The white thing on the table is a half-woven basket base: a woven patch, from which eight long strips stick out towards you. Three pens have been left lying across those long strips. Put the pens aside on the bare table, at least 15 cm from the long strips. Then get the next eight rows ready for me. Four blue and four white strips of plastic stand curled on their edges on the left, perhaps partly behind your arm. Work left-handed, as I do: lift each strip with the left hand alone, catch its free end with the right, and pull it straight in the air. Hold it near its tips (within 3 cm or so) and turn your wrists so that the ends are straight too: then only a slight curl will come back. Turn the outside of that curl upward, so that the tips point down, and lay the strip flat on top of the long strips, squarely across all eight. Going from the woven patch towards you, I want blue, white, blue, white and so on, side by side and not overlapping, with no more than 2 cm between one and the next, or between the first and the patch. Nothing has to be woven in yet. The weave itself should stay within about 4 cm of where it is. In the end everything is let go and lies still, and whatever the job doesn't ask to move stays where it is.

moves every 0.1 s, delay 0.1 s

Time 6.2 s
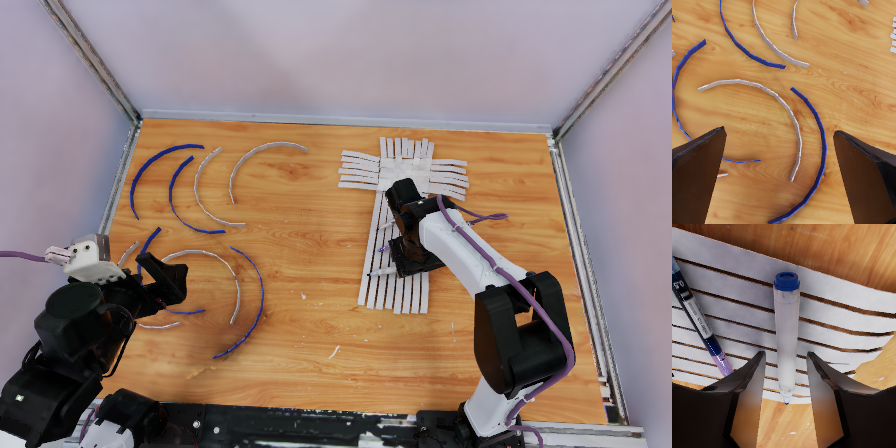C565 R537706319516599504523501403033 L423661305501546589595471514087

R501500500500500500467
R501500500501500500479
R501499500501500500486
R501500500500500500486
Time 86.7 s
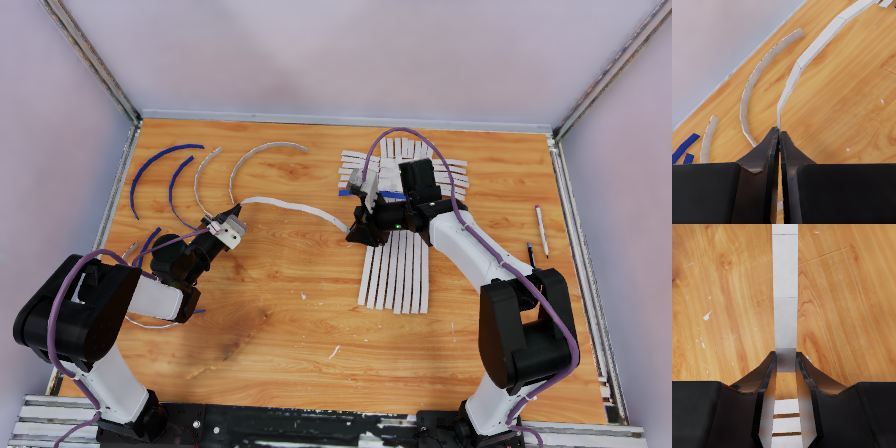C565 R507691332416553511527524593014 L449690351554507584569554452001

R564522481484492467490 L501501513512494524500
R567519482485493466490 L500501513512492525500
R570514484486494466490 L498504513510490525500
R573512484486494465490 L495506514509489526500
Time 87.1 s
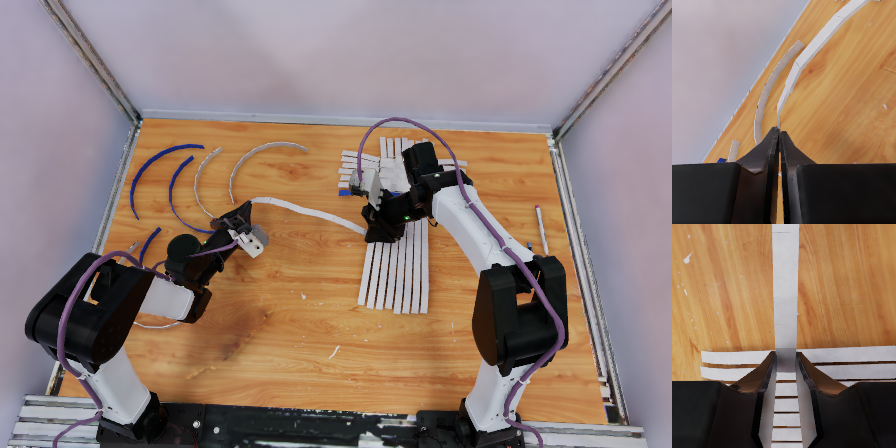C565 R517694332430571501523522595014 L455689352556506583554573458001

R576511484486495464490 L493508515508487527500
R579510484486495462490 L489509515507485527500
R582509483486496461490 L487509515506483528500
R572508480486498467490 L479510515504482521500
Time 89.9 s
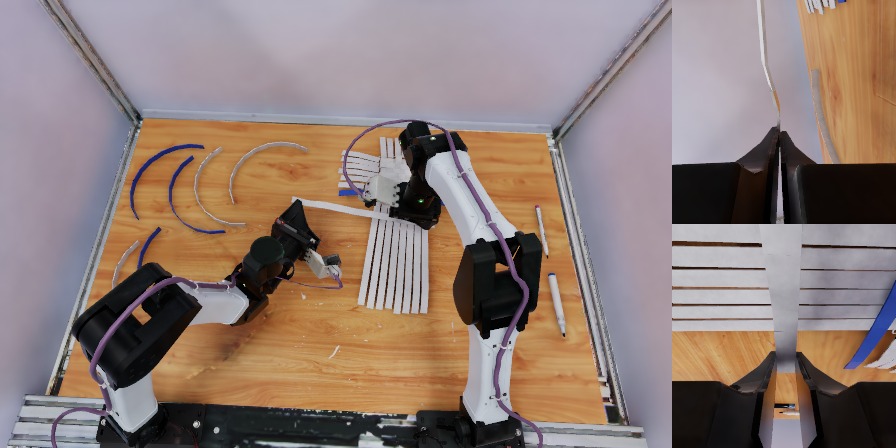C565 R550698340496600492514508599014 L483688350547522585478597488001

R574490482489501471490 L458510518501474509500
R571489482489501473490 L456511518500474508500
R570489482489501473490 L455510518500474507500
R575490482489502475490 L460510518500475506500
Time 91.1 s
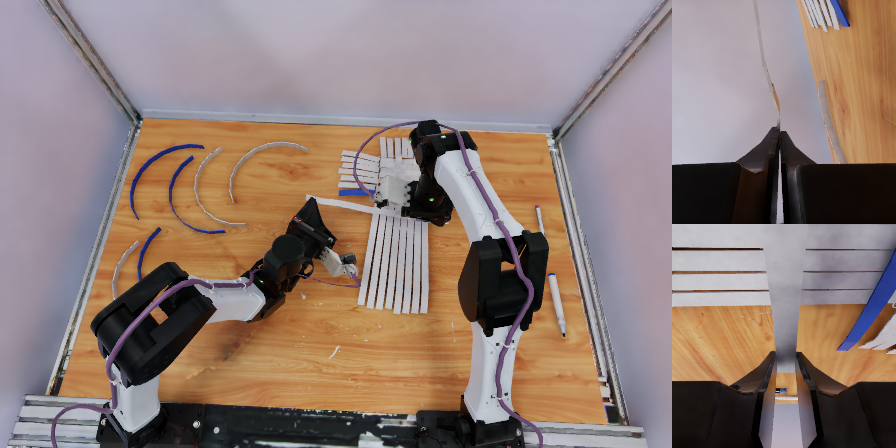C565 R559698342503600494512506599014 L491688352546522586473596490001

R575491481489503477490 L460511518500475505500
R571491480489503477490 L457511519500474505500
R570491480489503477490 L456511519500474505500
R575492480488503477490 L460511519500475505500
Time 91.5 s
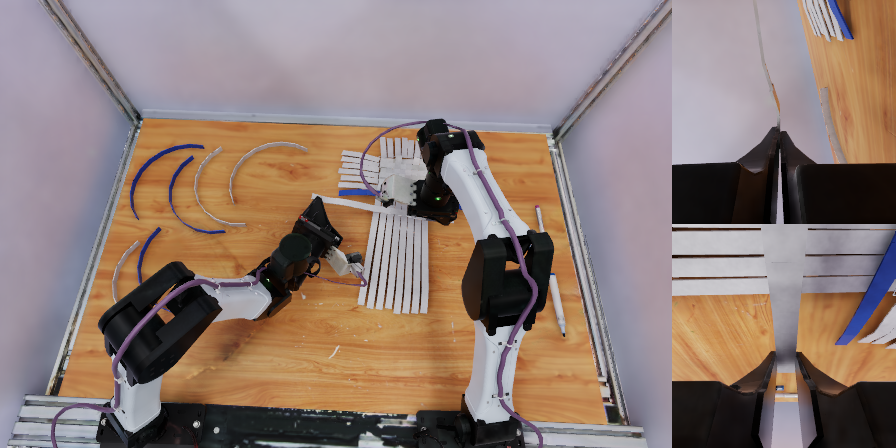C565 R561698342503600494512506599014 L494688352546522586472596490001

R571492480488503477490 L456511519500474505500
R570492479488503477490 L456511519500474505500
R564496488490503482490 L466514522500478501500
R559500496491503487490 L477516527499481498500
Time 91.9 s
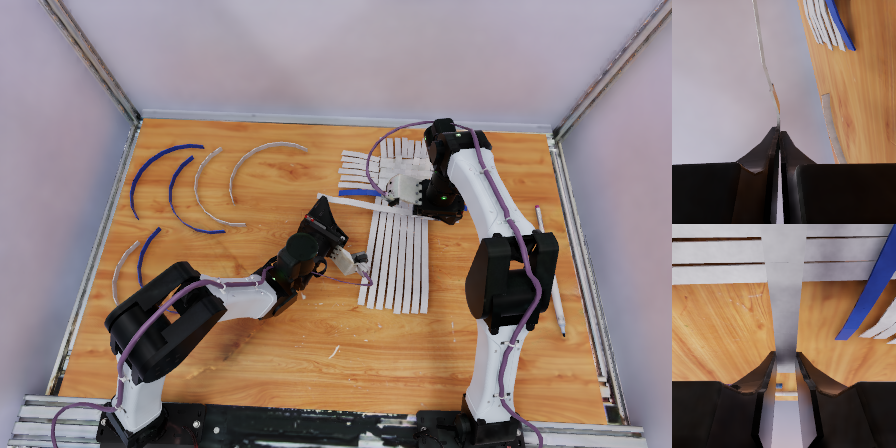C565 R564698343503600494512506599014 L496688352546522586472595490001

R558501499492503489490 L481517528499483497500
R552505501492503494490 L490519527498486494500
R543507499492502498490 L494521524498489492500
R538508500493502501490 L499521523497491491500
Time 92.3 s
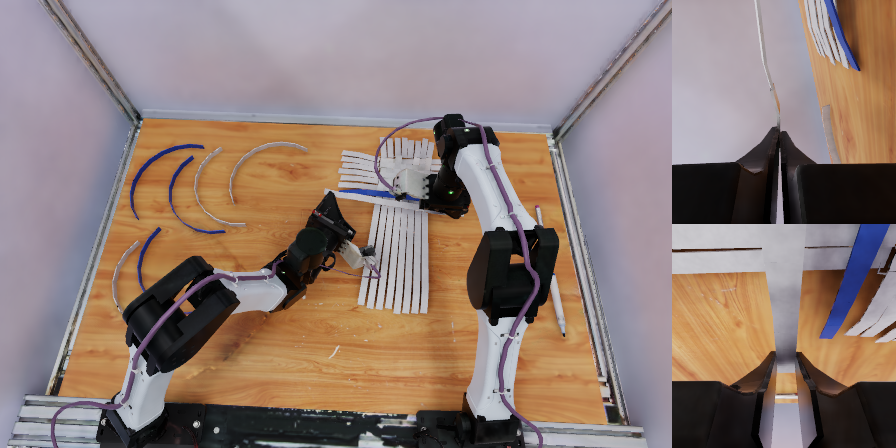C565 R569700349500600496511504599014 L501690357546520586476597490001

R534506494493503500490 L494519518498491493500
R527507494493503501490 L495518515498493492500
R522506495494503502490 L497517514498494491500
R520507498494502503490 L499517515499495490500
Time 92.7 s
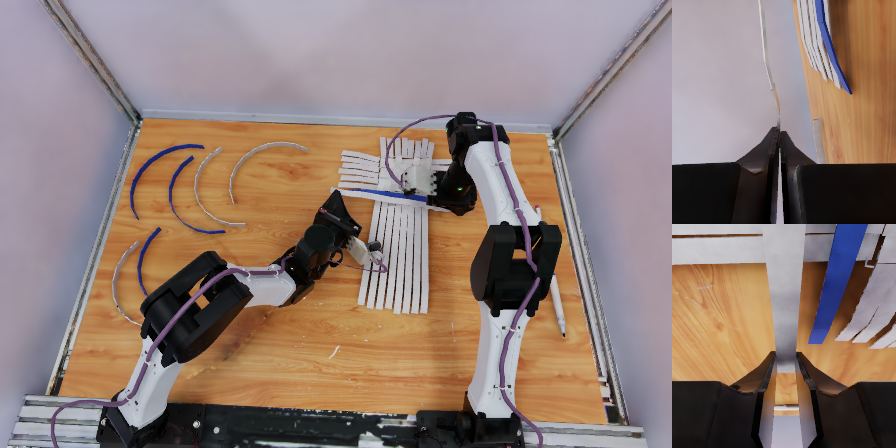C565 R572703351495600495510505599014 L504694359546520586481597488001

R517508496494502504490 L500517514499496490500
R513506494494502504490 L499515512499497491500
R511505492495502504490 L499513510499497491500
R510505492495503504490 L499512510499498491500
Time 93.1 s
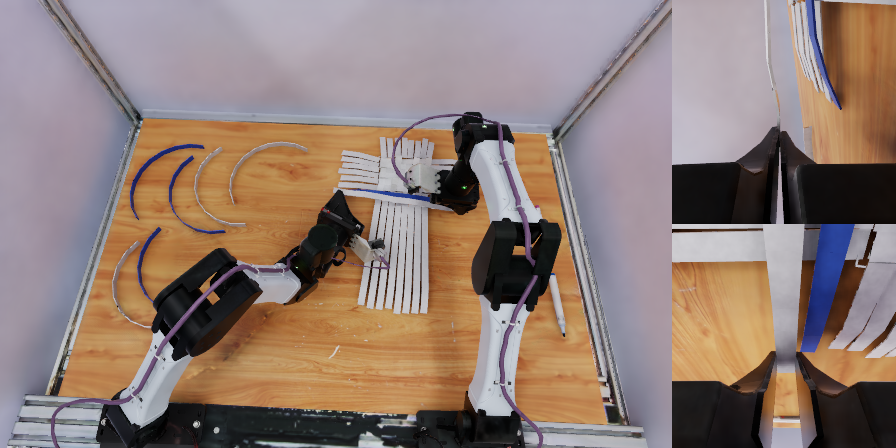C565 R573706353491599494510507599014 L505697361546519587486598486001

R510506493495503504490 L499513509499498491500
R509508493495502505490 L499515509499499491500
R508507493495502504490 L499514508499499492500
R508504493496502503490 L499511507499499493500
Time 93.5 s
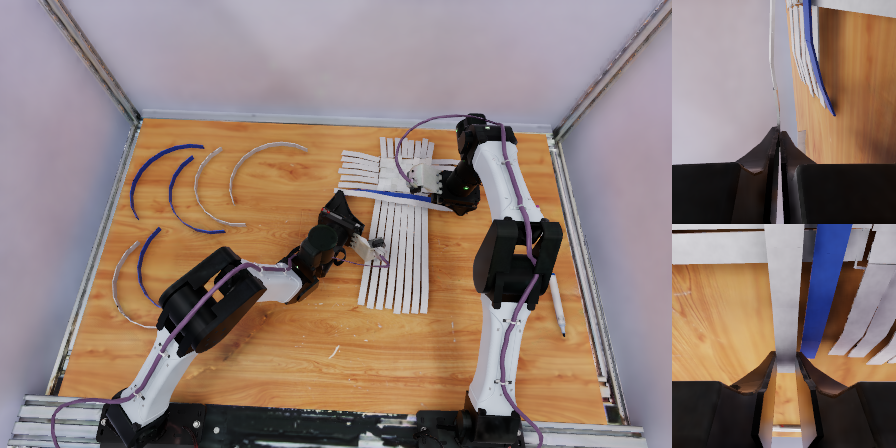C565 R573708353487599494511507599014 L506699362547517587490598486001

R509500492496502502490 L499508507499498494500
R509499492496502501490 L499506506500498495500
R509499491495502501490 L499506506500498495500
R509499490495502500490 L499507505500499496500
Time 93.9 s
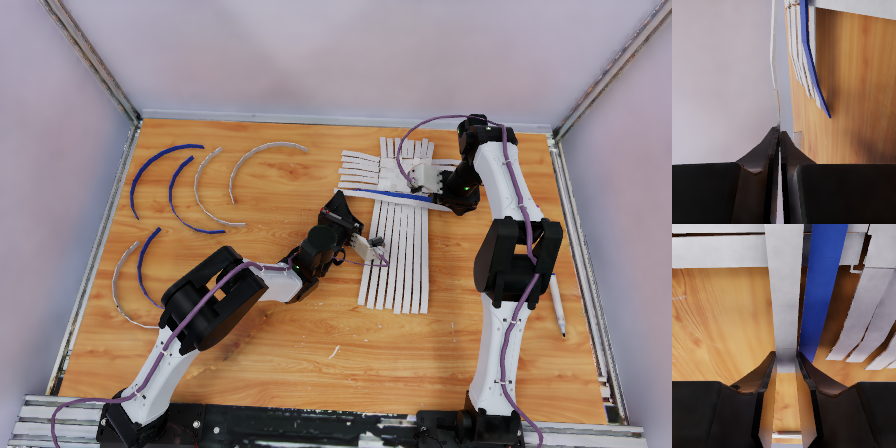C565 R573709354485599495511507599014 L506699362547517587492599485001

R508499491495502500490 L499507504499499497500
R507500491496501500490 L497505503
R505499493497501499490 L496502503
R504500494 L496500503
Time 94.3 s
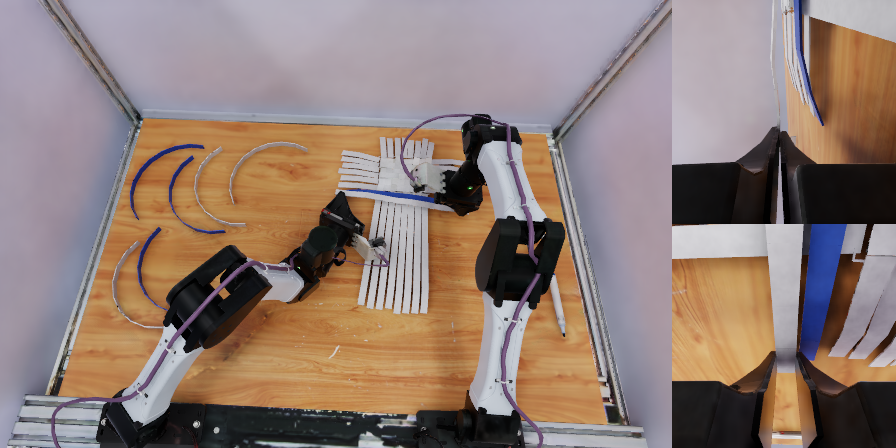C565 R574709353483598494512508599014 L507701363548516586495599485001

R503500495 L495500503
R503500496 L495500503
R503500496 L495500502
R503500496 L495500502
R503500497 L495500502
R502500497 L496500502
R502500497 L496500502
R502500497 L496500502
R502500497 L496500502
R502500498 L496500502
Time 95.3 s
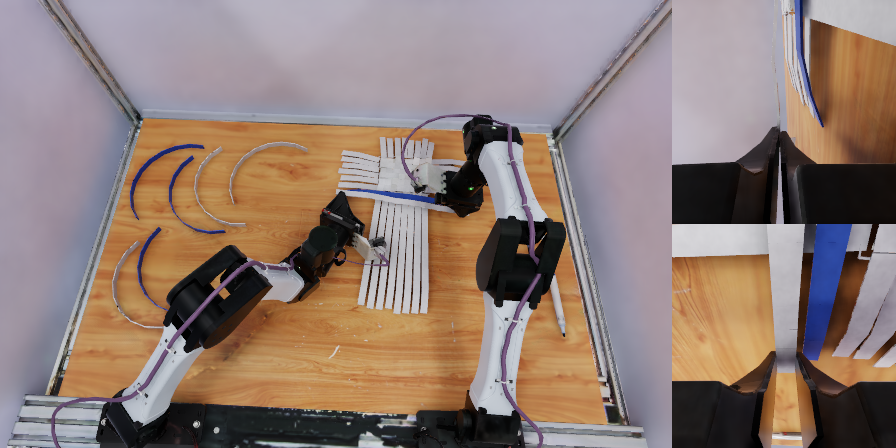C565 R574709352483598493512509599014 L507701363548516586495599485001

R502499499 L496500502
R502498500 L496500502
R502498500 L496500502
R502498500 L496500502
R502498500 L496500502
R502499500 L496500502
R502498500 L497500502500498500524
R502499500 L497500501500498500524
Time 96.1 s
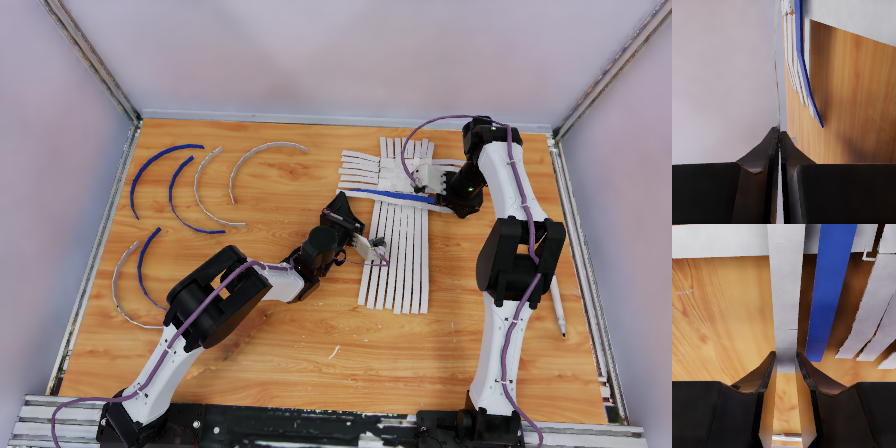C565 R574709352483598492512510599014 L507701363548516586495599485002

L497500501500499500520
R491499503501500505490 L513500493500505500500
R485500505502500507490 L527501486500510499500
R484500505502500507490 L531501484500511499500
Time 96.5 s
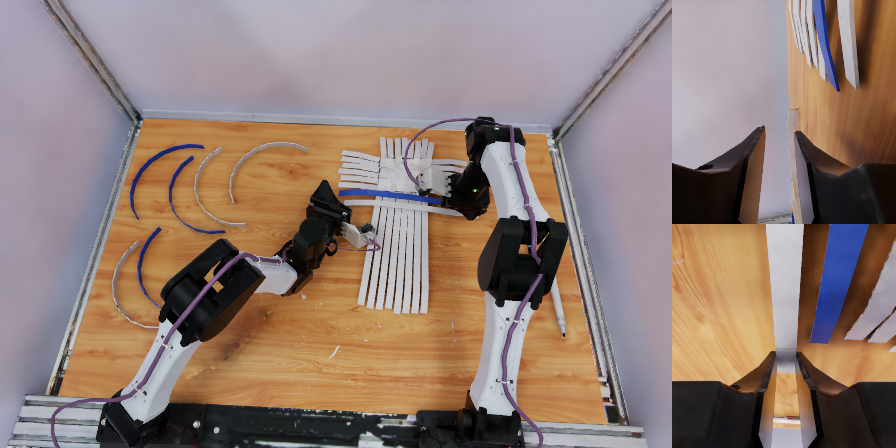C565 R579709350491599490513511598014 L498701368537515592496599485024

R485500506502500507490 L526501486500510499500
R487500505502500506490 L514502488497507499500
R490500505502500505490 L502503489493503500500
R493499505502500503490 L489501485488500500500
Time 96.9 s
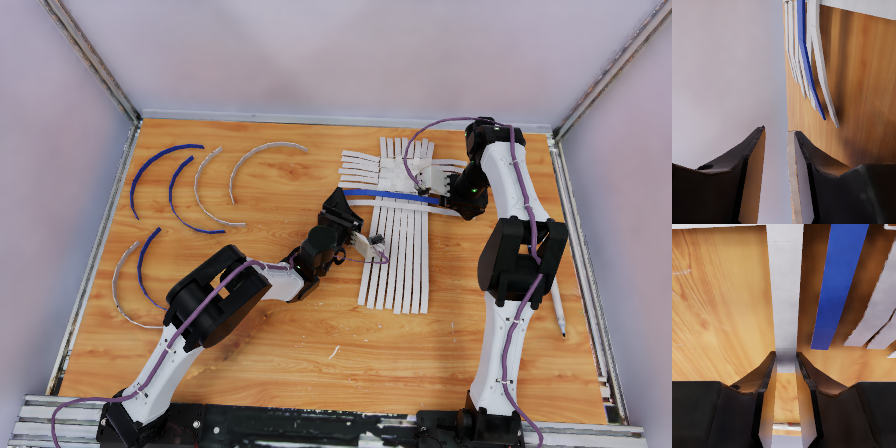C565 R577709350486599490513512598014 L505701363546516588496599484024

R496499505 L482499479483499500500
R498499504 L472485477482498498500
R499499504 L467469480483497495500
R500500503 L466468484485496494500
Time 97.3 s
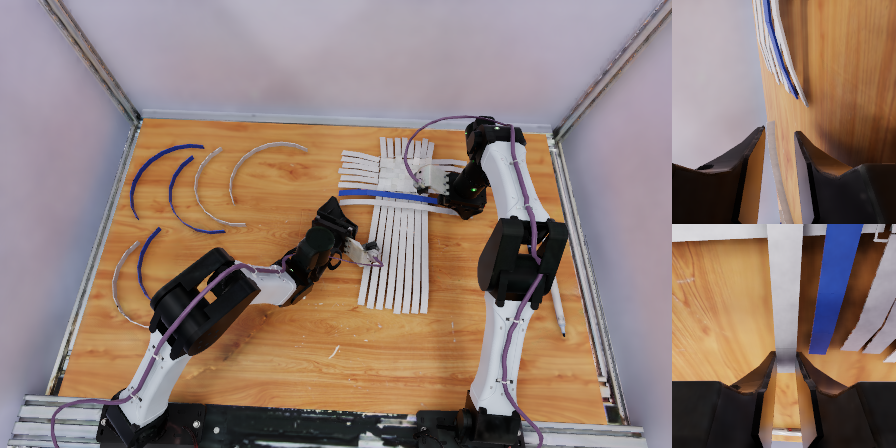C565 R576709351484598491513511599014 L501703358545529584493595471024

R500500502 L467480485488490491500
L464495485490484490500
L464508482491479488500
L463509481493475487500
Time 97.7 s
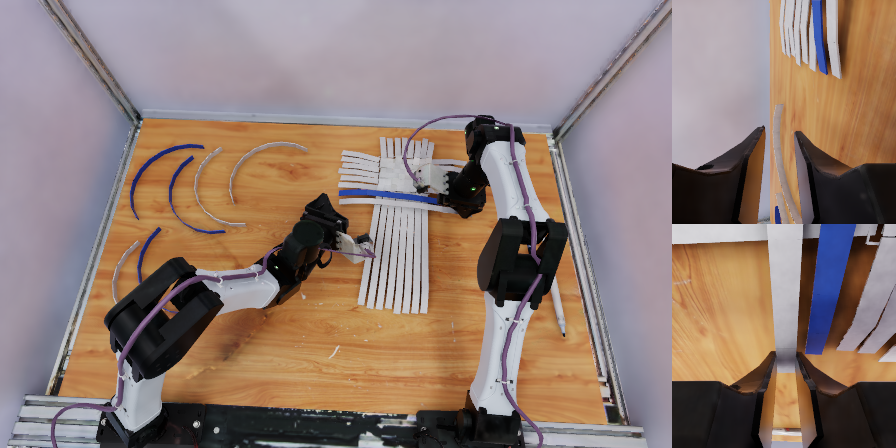C565 R576709352484598492513510599014 L494696354542533585505592462024

L466499482496473484500
L469490482499472482500
L468485483500471481500
L465483483501470481500
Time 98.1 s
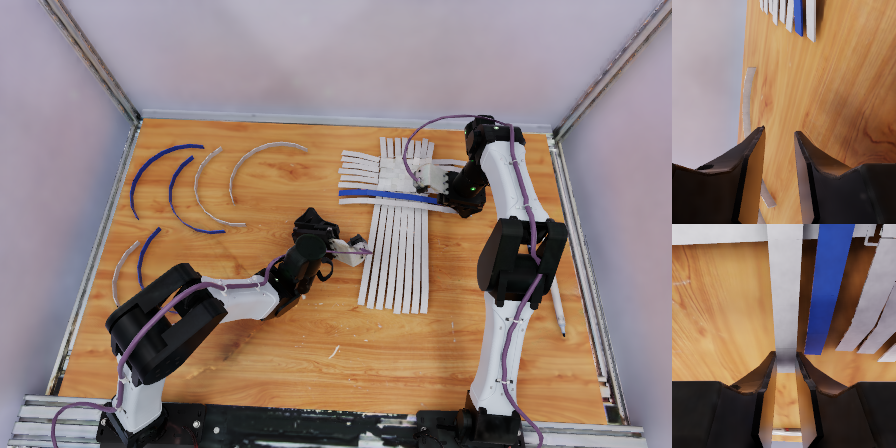C565 R576709352484598492513510599014 L488699349527534590523589460024

L464484483501469481500
L463488481500469481500
L463492480500469482500
L462494478499470483500
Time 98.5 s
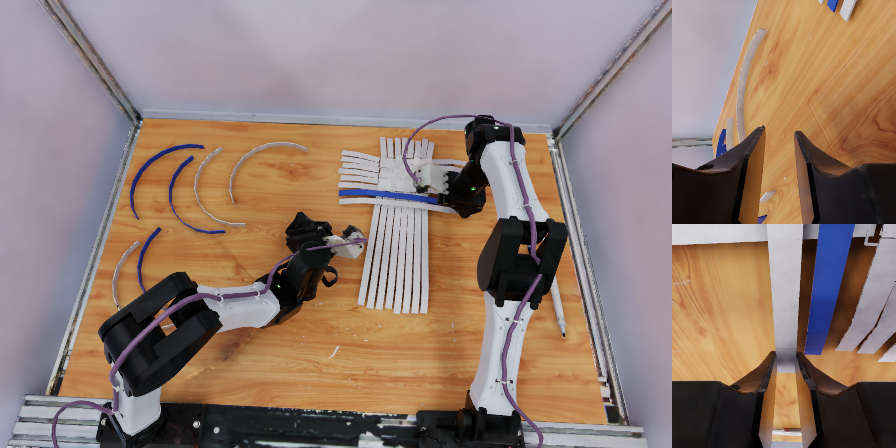C565 R576709352484598492513510599014 L483696346513530595545583468024

L462495477499470484500
L461495476499470484500
L462495476499470484500
L462494476499469484500
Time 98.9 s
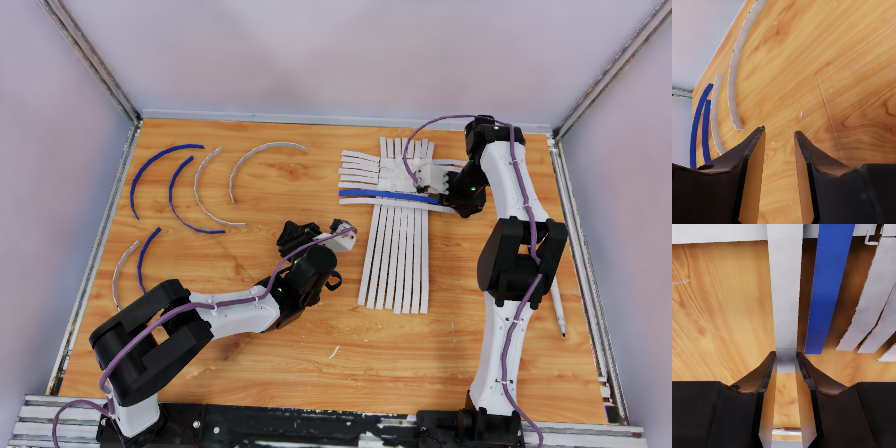C565 R576709352485599492513510599014 L476695340493532595566573480024

L464493477500469485500
L466489478501469485500
L466488478501470485500
L465488476501470485500
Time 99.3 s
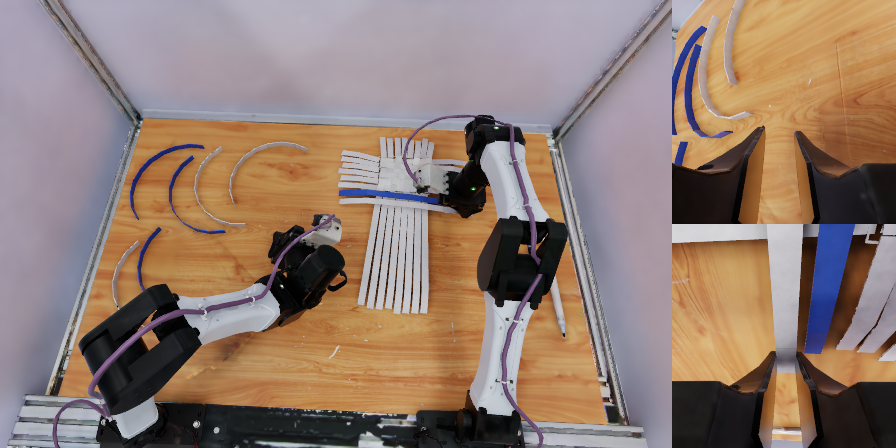C565 R576709352485599492513510599014 L471696336478537590578563493024

L463488475501470486500
L462488475501470487500
L460488474501470488500
L459488474502469489500
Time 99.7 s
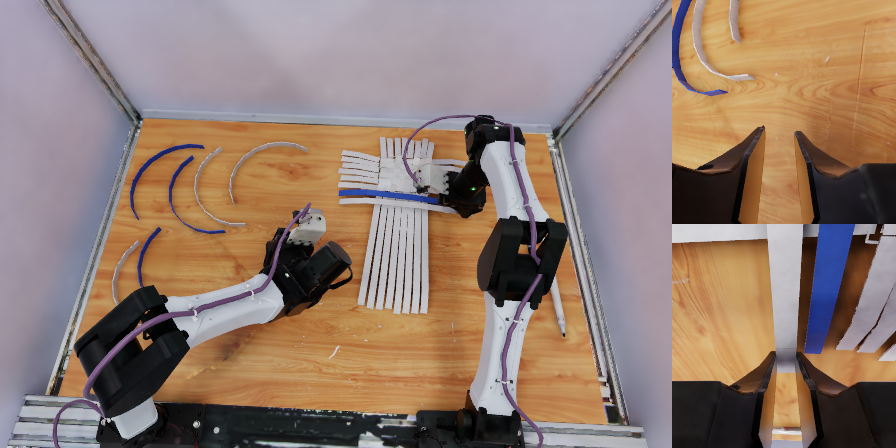C565 R576709352485599492513510599014 L466696331465544582587548511024

L459490474501470489500
L459491475501470490500
L458495474499471490500
L458496474498471490500
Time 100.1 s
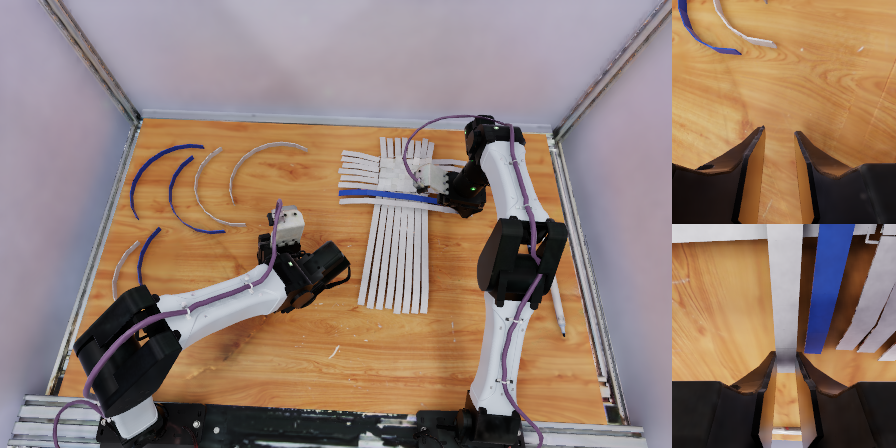C565 R576709352485599492513510599014 L460695326453550572588534534024

L460498473498472489500
L462496474498472489500
L464494474498472489500
L465492474499472488500
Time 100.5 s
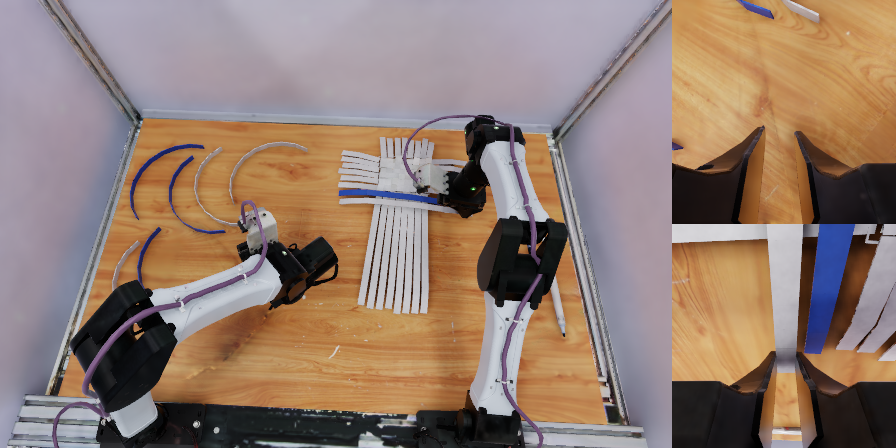C565 R576709352485599492513510599014 L453698320445559558581523554024

L465490474499473488500
L465489473499473488500
L463492471497473489500
L461497467495474490500
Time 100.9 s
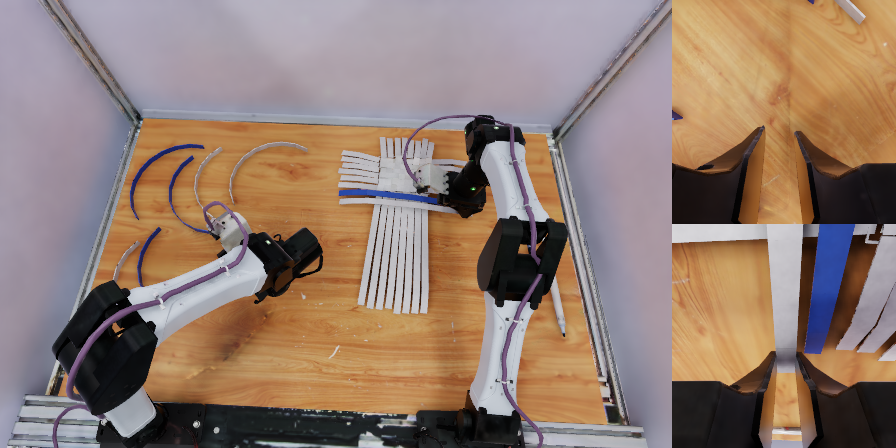C565 R576709352485599492513510599014 L448697316444571544567507574024

L461500465494474491500
L462500464494474491500
L464499465494474490500
L464499465494474490500
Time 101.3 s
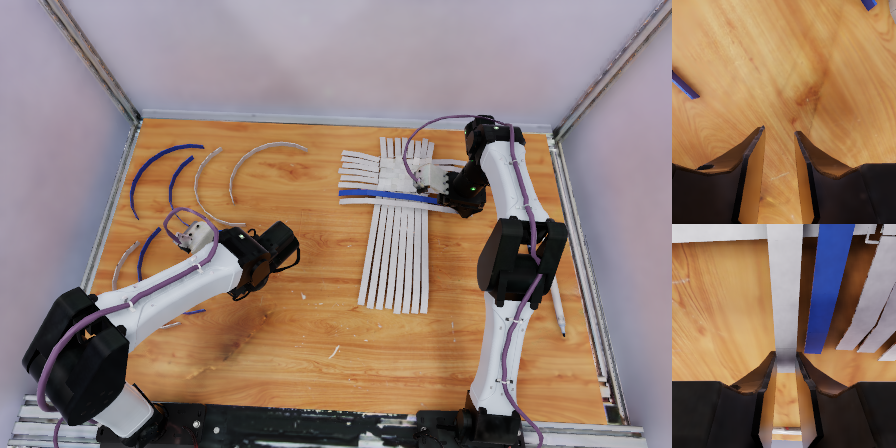C565 R576709352485599492513510599014 L442699312447579531551501586024

L464499464494475490500
L466500463493475490500
L468501464493477490500
L472501467493479492500
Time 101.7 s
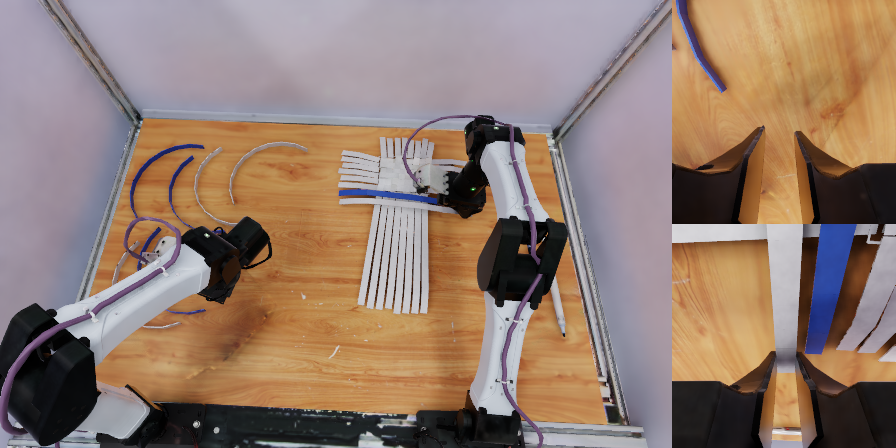C565 R576709352485599492513510599014 L436699307454587518530496595024

L475502469493482494500
L481502474494487497500
L481502475494489498500
L481502476494490498500
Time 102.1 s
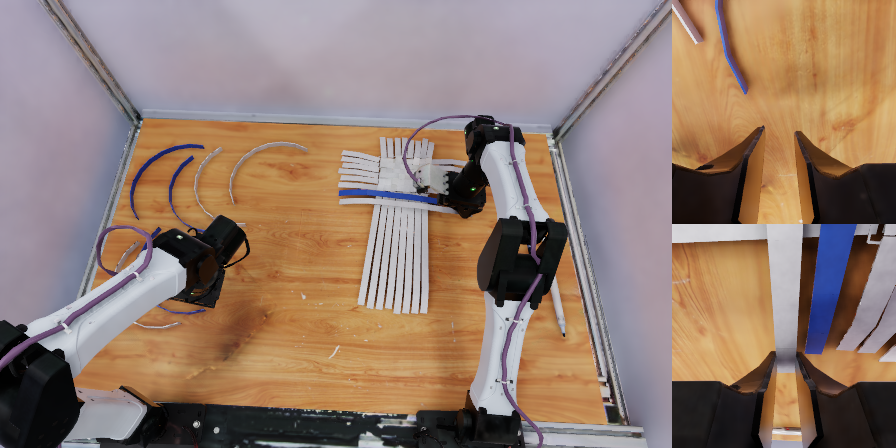C565 R576709352485599492513510599014 L432699303461592510514496599024

L479501476494489498500
L479501475494489498500
L480501475494489498500
L483502476494491500500
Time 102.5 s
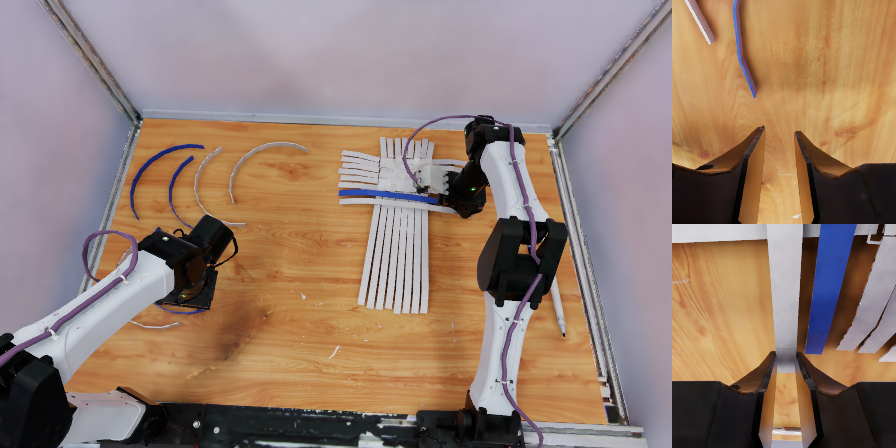C565 R576709352485599492513510599014 L430700301467594505505496600024

L485501478494494501500
L487501480495496503500
L486502480494497504500
L485501481495497504500
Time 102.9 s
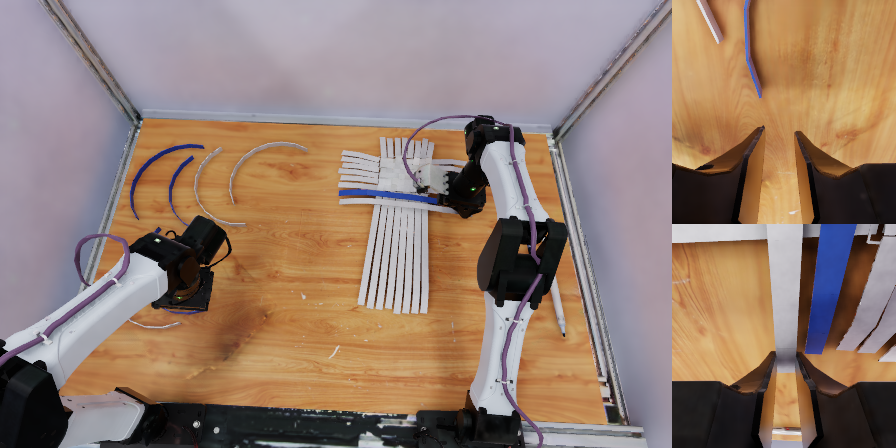C565 R576709352485599492513510599014 L429700300469595504502496600024

L485501481494497504500
L487501483495497504500
L490499486495498504500
L493500490496499503500
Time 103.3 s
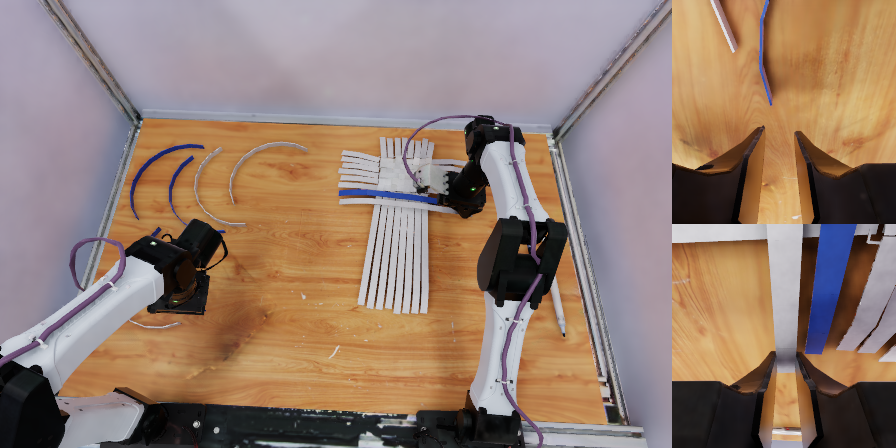C565 R576709352485599492513510599014 L427700297468595501499499600024

L495500494498500502500
L496500498
L497500500
L498499502
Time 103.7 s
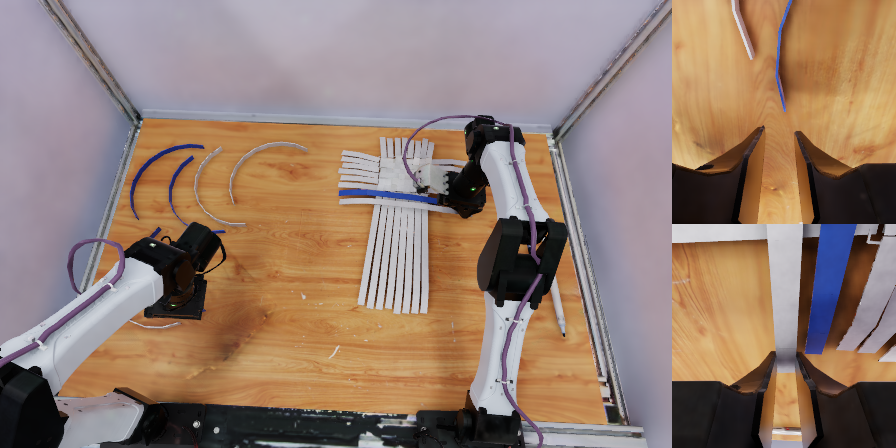C565 R576709352485599492513510599014 L426700295467594498499501600024

hold
hold
hold
hold
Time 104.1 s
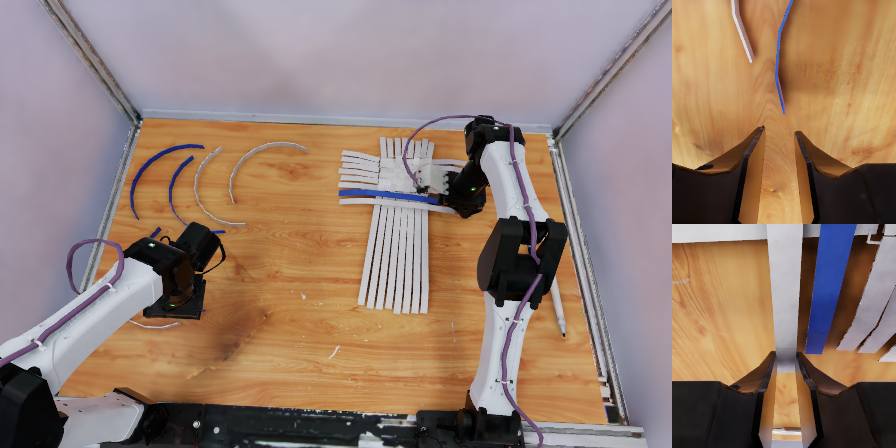C565 R576709352485599492513510599014 L426700295466594499498501600024

hold
R500500500500500500514 L501502501500501500506
R500500500500500500507 L500503501500501500506
R500496500500500500507 L497511500500500500505
R500494500 L495516500
R500491500 L494520500
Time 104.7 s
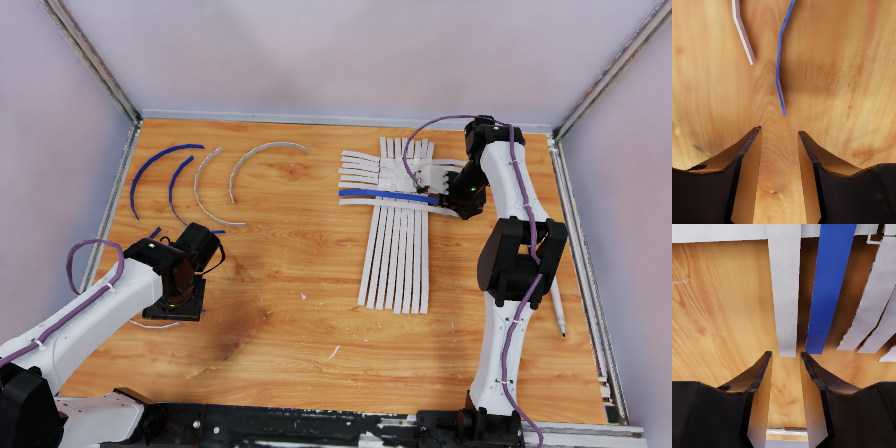C565 R576709352485599492513510599022 L425701295466594498498501600029

R500490500 L496518503
R500488501 L498515505
R500487503 L499514506
R500486504 L499513505
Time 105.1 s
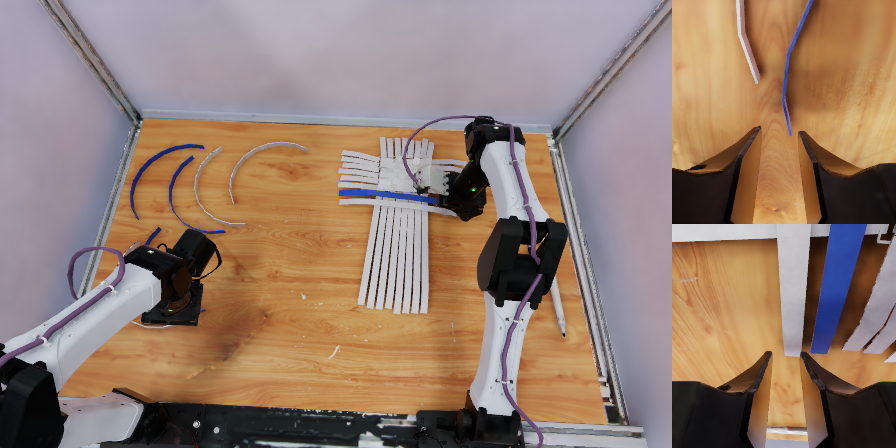C565 R576708351485598490513512599022 L423705294466594498497501600029

R500487504 L499514504
R500488503 L498515502
R500489504 L499513502
R500490504 L499510502
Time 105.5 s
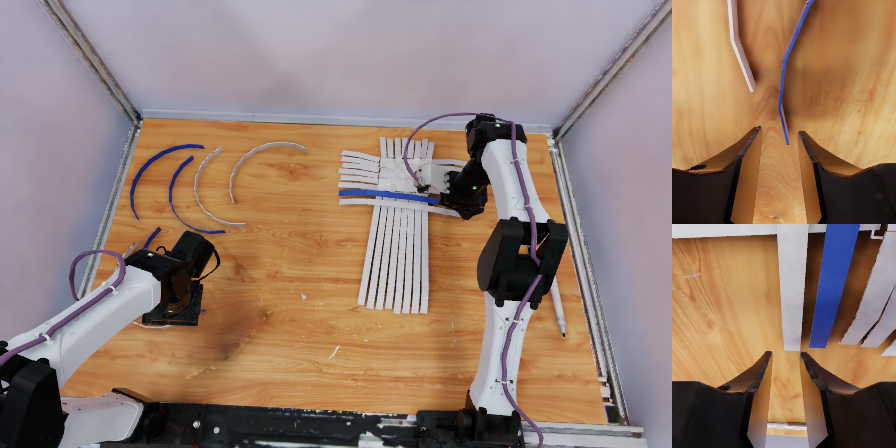C565 R576707351485598491513511599022 L422708294466594499497500600029

R500491504 L501508503
R500492503 L501507502
R500494503 L500507501
R500494503 L500506501
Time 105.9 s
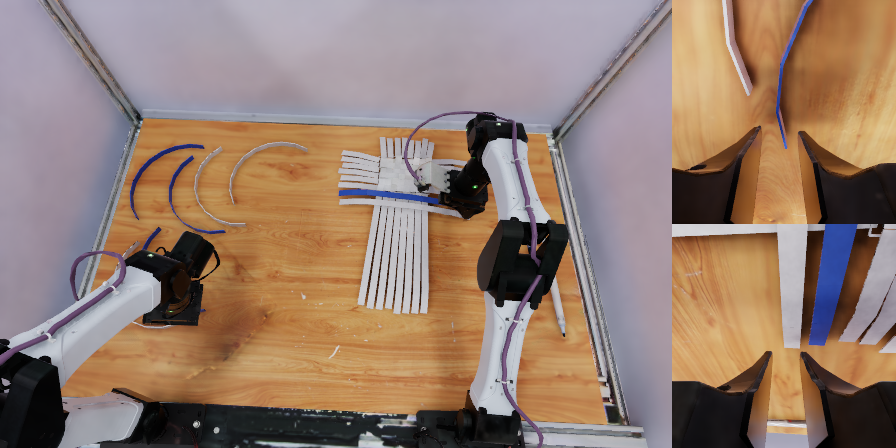C565 R576706351485598491513511599022 L422708295466594500497499600029

R500494503 L500505500
R500496502 L500503501
hold
hold
